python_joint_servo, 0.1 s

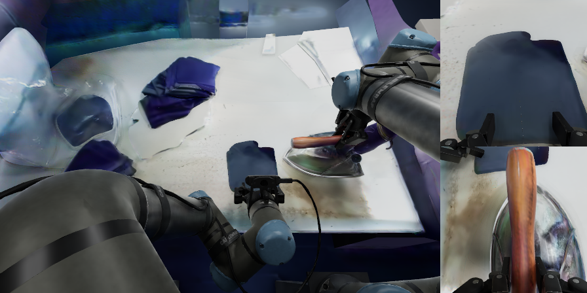R joints -85 -98 -114 -72 102 -87, 434 -347 103, -24 22 -95, 97 1 -24, 31. L joints -142 -118 -133 8 122 -46, 323 -98 12, 67 1 -75, 1 -100 0, 70. Camera 70 -11 747, 47 3 -88, 1 -100 -3
right.servo_j([-1.491, -1.715, -1.983, -1.260, 1.782, -1.512])
right.gripper.move(0.031)
left.servo_j([-2.478, -2.061, -2.329, 0.140, 2.125, -0.796])
left.gripper.move(0.070)

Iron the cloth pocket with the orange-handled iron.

right.servo_j([-1.484, -1.697, -1.966, -1.290, 1.785, -1.505])
right.gripper.move(0.000)
